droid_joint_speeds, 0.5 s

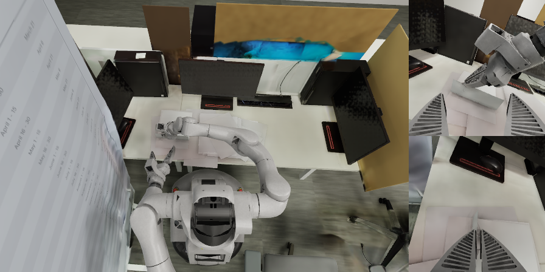R joints -1 2 -79 -86 32 -68 18, 516 278 98, 32 46 -83, 94 -6 34, 8. L joints 140 -17 -9 -167 -17 31 -11, 362 252 179, 94 -2 -35, 10 -94 32, 119. Camera -174 34 1308, 49 -1 -87, 0 -100 1

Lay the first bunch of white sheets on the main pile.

[0.01, 0.03, 0.01, 0.13, 0.04, 0.04, 0.13, 1.00, 0.00, 0.00, 0.00, 0.00, 0.00, 0.00, 0.00, 0.00]
